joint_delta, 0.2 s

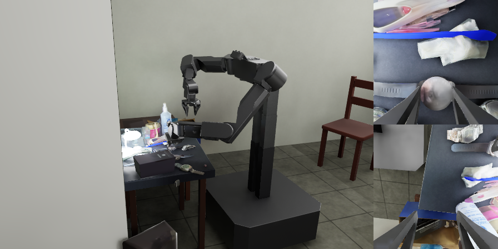R joints -76 59 101 -122 -64 28 74, 281 -225 173, 0 -1 -100, 100 8 0, 55. L joints 40 1 -50 57 27 -43 -55, 442 -123 30, 4 -51 -86, -100 -10 1, 43. Camera 986 1638 832, -32 -88 -34, -94 34 0

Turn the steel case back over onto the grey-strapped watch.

R500500500500500500500501 L500501497494496500502497
